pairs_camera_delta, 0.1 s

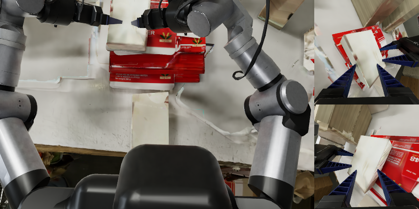R -48 -259 867, -66 -21 72, 75 -28 60, 65. L -137 -267 870, 70 -11 71, 69 38 -62, 67. Camera 992, 0 -18 -98

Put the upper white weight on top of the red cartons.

R: position x=+0 y=+0 z=-1 rotation rx=+0.2 ry=-0.5 rz=+0.1 grip=-3 | L: position x=+0 y=+0 z=+0 rotation rx=+0.0 ry=+0.1 rz=-0.2 grip=-3
